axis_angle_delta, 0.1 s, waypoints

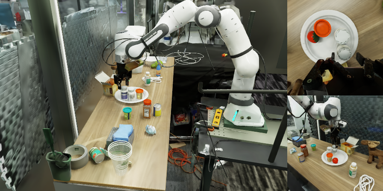R 686 36 88, 1 1 -100, 37 93 1, 62. Camera 201 1320 769, 23 -85 -48, -96 -27 0

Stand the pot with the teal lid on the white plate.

position: -1.8 2.7 3.2; rotation: -0.81 0.47 -0.37 0.4; gripper: 7.9
